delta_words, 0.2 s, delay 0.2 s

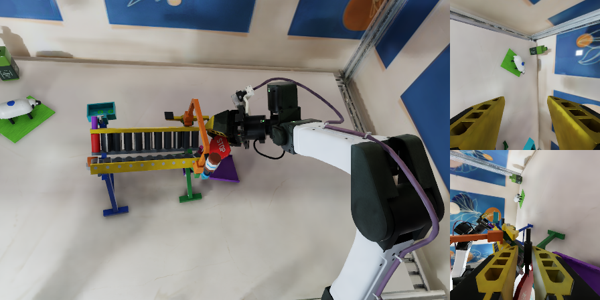R 33 574 422, -94 32 10, 33 93 15, 19. L -421 475 344, -27 64 72, 0 -75 66, 61. Camera 699, 10 84 54, 99 -12 0

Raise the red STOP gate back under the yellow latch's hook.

R right 11 up 4 away 9 tipnear 1 cw 1 tipright 1 close 1 L right 0 tipaway 0 open 1
